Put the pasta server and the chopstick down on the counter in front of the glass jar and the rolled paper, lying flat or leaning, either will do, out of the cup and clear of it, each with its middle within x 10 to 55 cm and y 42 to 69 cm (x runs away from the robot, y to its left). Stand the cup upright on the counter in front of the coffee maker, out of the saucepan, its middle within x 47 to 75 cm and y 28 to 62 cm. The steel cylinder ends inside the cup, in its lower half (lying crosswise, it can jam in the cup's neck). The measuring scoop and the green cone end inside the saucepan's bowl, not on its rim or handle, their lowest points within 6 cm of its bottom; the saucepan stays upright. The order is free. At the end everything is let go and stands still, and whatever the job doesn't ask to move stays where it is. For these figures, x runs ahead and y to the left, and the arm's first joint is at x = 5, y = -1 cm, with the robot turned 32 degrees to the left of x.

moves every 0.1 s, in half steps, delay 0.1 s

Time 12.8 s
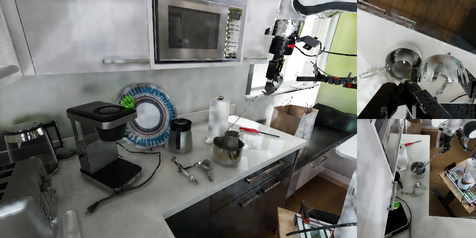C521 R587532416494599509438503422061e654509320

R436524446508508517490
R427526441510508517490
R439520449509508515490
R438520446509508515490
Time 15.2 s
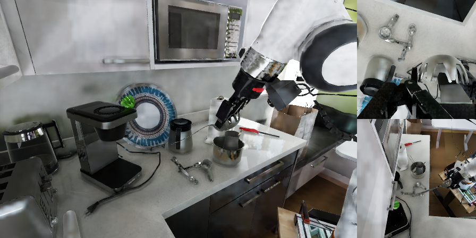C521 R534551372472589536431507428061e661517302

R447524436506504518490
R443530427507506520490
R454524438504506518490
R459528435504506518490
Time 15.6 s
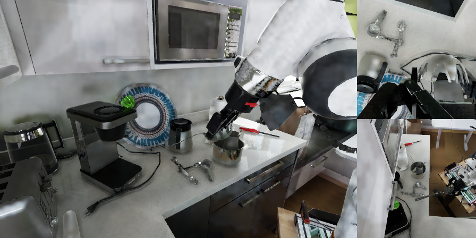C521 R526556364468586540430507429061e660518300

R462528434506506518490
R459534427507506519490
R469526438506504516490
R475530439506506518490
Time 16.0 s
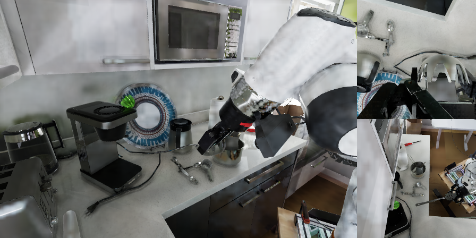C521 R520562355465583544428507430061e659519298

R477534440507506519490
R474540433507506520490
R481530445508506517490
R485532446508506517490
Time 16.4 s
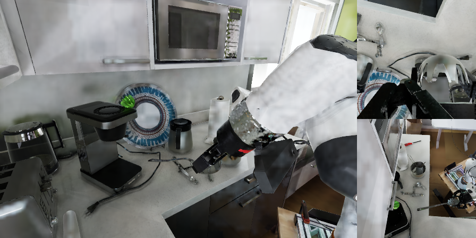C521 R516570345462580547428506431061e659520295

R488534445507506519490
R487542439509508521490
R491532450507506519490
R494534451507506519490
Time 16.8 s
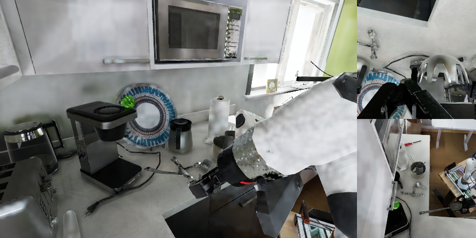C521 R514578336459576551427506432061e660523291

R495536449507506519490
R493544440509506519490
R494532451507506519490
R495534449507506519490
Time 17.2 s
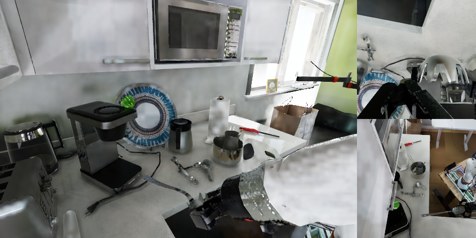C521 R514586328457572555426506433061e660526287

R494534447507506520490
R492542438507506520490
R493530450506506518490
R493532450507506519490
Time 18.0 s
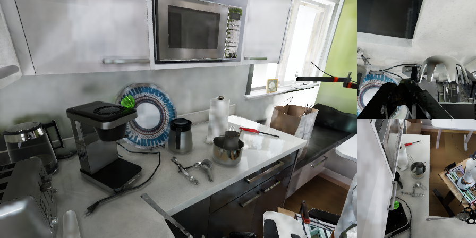C521 R514604313453563562423506436061e660535277

R483530438505504520490
R484540429507504520490
R484526444506504518490
R483532448506504518490
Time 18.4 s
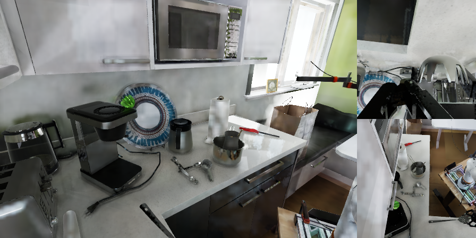C521 R514612305451559565422505437061e660541272

R482540450504504518490
R483532456502504515490
R482534458501502513490
R481534462499502512490
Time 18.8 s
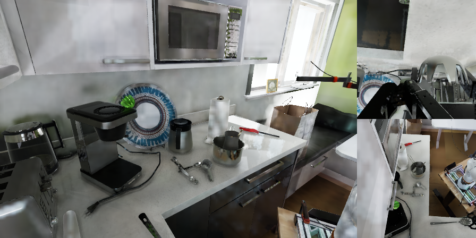C521 R514621300450555567422505438061e658547268

R483538464497502512490
R483540464497500512490
R480540466497500510490
R480538468497500510490
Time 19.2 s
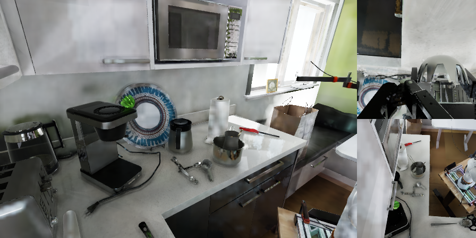C521 R513629297450554568421505439061e656551265

R481522472497500512519
R481506476495500511519
R483492479495500511519
R487488480495500509513
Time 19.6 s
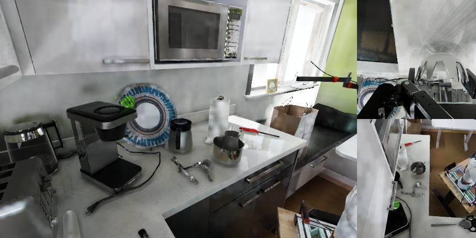C521 R513634296450553568421505439071e654554263

R489490478495500509500
R489490480495500509500
R490490483496500507500
R492492490497500505500
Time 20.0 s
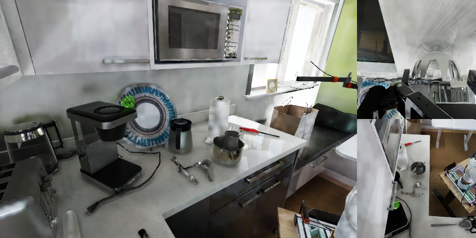C521 R512633294449553568421502439080e654555262

R497494497
R498496499
hold
hold
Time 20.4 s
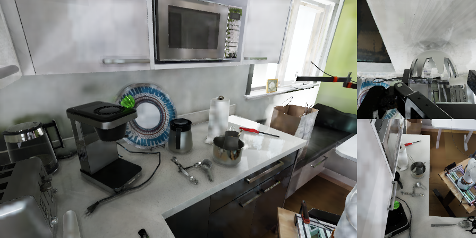C521 R511633293448553567421500439080e654556262

R504476501499498498500
R507452504495498495500
R513414506492498492493
R523388508490498485493
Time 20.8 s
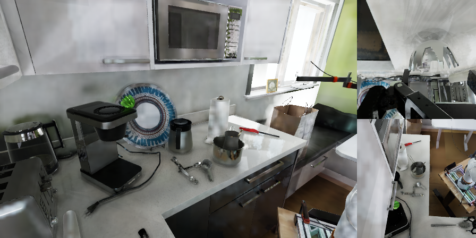C521 R509628293447553567421497439079e655554263

R535396509489498480491
R539416508487500478500
R537460508491498479500
R531494508495498480500
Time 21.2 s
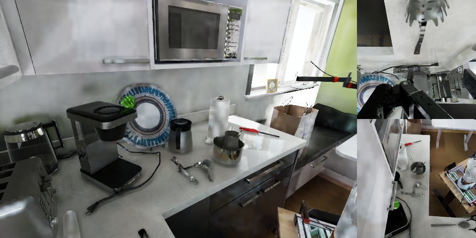C521 R510610293447557563421495439069e659548268

R525514509500498484500
R523518508502500486500
R521514508504500486500
R521514506504498486500
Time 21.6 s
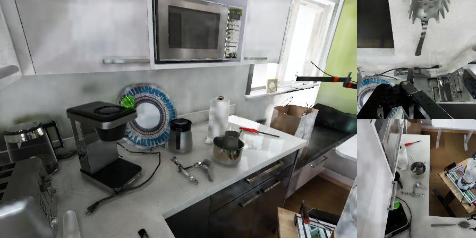C521 R511608294449560562421495439069e659544270

R518512503503498490500
R512510501500498492500
R506506500
hold
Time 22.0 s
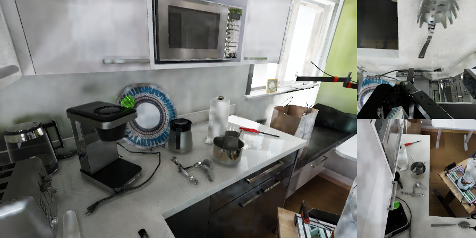C521 R513610294451561562421500438069e660543271

hold
R498494501
R498494501
R498496501
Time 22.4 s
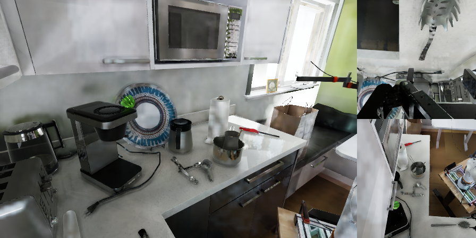C521 R513611294452562562421501438069e659541272

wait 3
R498492501e501504498
R494478507498500499500e498496501
R488456515497500497500e494484509
R480432528493502494500e487470517
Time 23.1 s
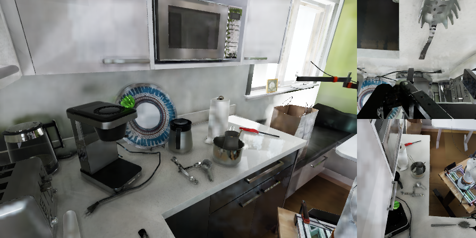C521 R513609295452562562421501438069e659541272

R474410543490502489500e478454527
R470392558487500486500e469438537
R469380579482500481500e461424552
R470374604479500478500e454414562
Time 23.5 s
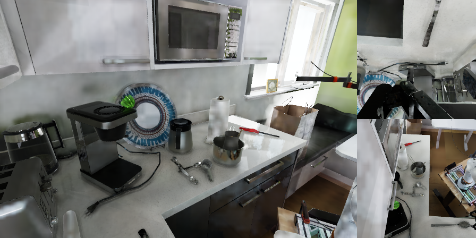C521 R510594303455565561421502439069e657536275

R476372630476500475500e449408575
R481374658472498474500e444406585
R492382686470498473500e442406594
R505392713470498473500e440412602
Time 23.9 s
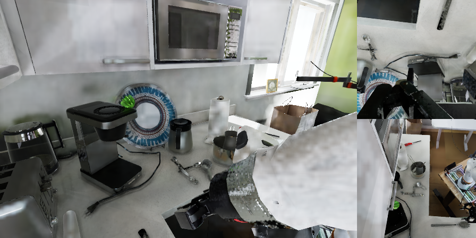C521 R509573326463575555420504440069e653526284

R523408734468498473500e440418608
R544426748467498475500e443426611
R566446758467498475500e447436614
R588464759467498477500e451446613
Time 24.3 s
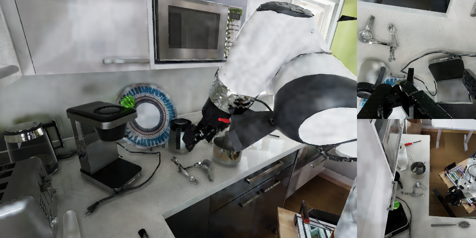C521 R516560364475587542420506440069e646514299

R611484753467498477500e456454612
R629500739468498479500e459464607
R644512722470498482500e465472600
R654520698471498484500e471478594
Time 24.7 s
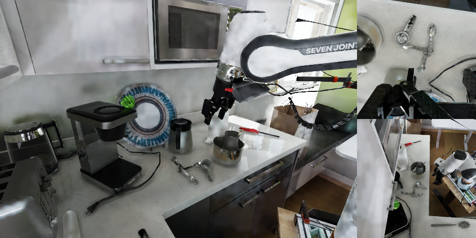C521 R536561404487596525421506439069e641507315

R660526675473498486500e475484586
R659526650474498487500e477490577
R649524623478498490500e480494567
R633520600482500491500e483496557
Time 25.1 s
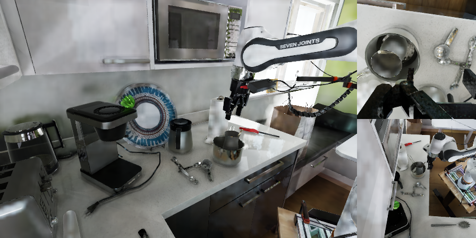C521 R564568431496599510421503438069e638505328

R610514577485500494500e486498546
R583504555489500495500e489498534
R550494538e492500523
R521486522e494500513
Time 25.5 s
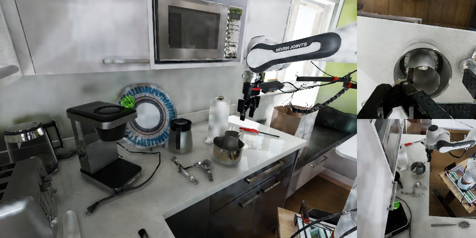C521 R583574442500600500421500439069e637505335

R501480513
R492478508
R490476506
R490476506
R490478506
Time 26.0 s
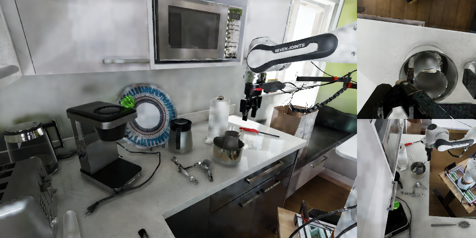C521 R585574444501600499421500439069e636505336

R491480504
R493486502
R496494501
hold
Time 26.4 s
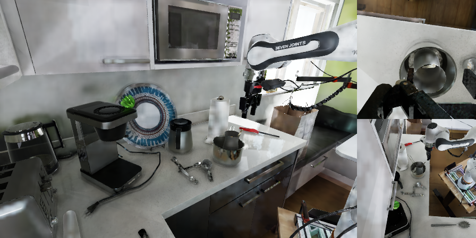C521 R585572444500600500421500438069e636505336

hold
hold
hold
R492524506499502502488
R484544512500502500488
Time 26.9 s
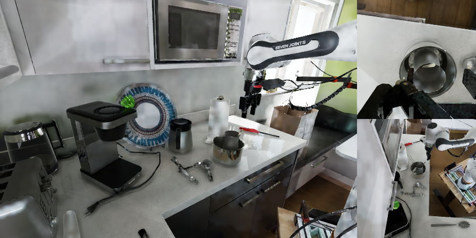C521 R584572445500600500421500438069e636505336

R478570519500504500476
R471584525499504502486
R473572522501504502487
R477566517501506504488
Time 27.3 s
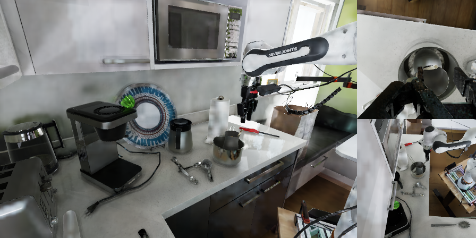C521 R583580447502600499422501438045e634505339

R482556512503506505491
R486548507504506507493
R489540503504506507500
R489534501504506507495
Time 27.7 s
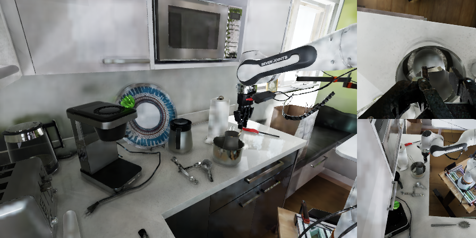C521 R581588448503600498422501438035e631505342

R491530502502506507495
R491528502502506507500
R493528502502506507500
R493528502504506507500
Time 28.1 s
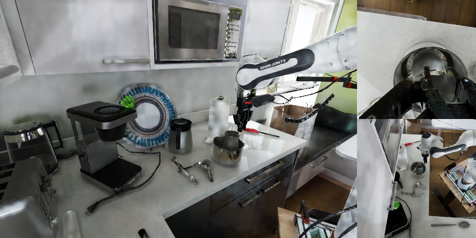C521 R581591448503600498422501438030e630505343

R495528503504506507500
R495524503504506507500
R496518501503506505500
R493512502503506505500
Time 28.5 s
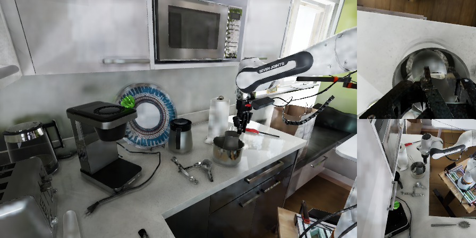C521 R581594448503600498422501438030e630505343

R493508502503506505500
R493506502504506507500
R493506502504506507500
R496506501503506505500
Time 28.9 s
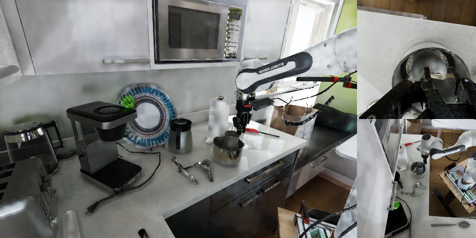C521 R580595449502600498421501438030e630505343

R499504498
hold
R499496496
R501496496
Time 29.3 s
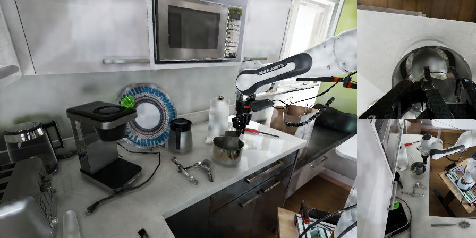C521 R580596449501600499420500440030e630505343

R501496496
R501496496
hold
hold
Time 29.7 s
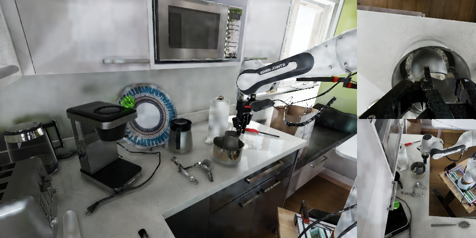C521 R580595449500600499420500440030e631505343

hold
hold
R499502502500500500470
R499502502500500500470
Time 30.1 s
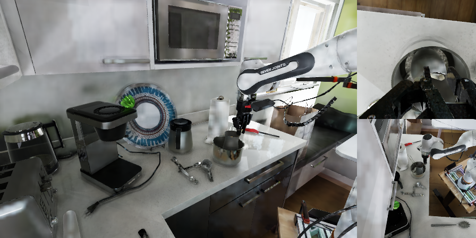C521 R580595448500600499420500440029e631505342

R499502502500500500472
R499500502500500500482
R499500502500500500492
R499500502500500500493
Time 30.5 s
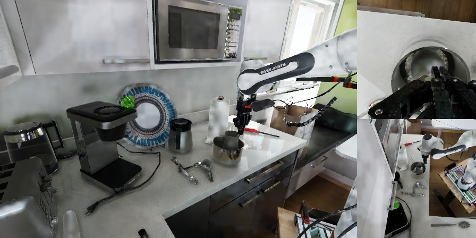C521 R580595448500600499420500440007e631505342

R499500502500500500493
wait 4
R503482497
R506462491
R515426481
R522394471
R529368462
R534358457
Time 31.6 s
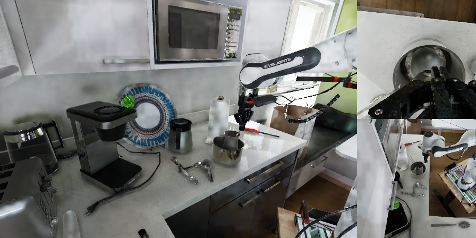C521 R581587447499600500420499440007e633505339

R537356456
R537360456500500494493
R536366458500500492493
R536370460498500491493
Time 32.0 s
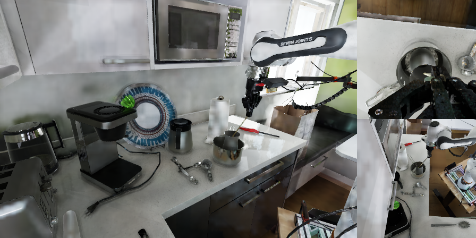C521 R585567441497600500420497440007e639505333

R532388467498500491493
R528406474498500491493
R519440482498500491493
R515468490498500491493
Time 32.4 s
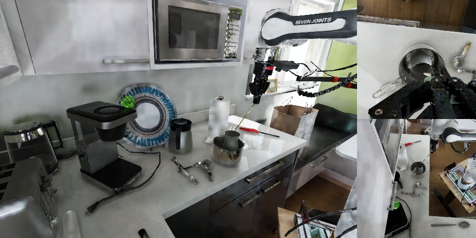C521 R588551437496600500420497440007e641505331

R512486493498500491493
R510494494498500491493
R510494494498500491493
R510494494498500491493
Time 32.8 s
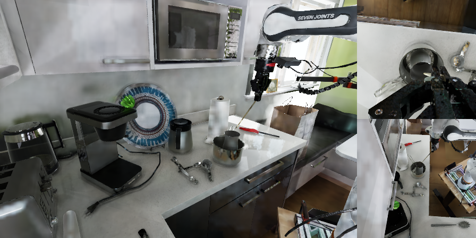C521 R588549436497600500420498440007e641505331

R507494498498500493493
R504494501
R503496503
R503500505
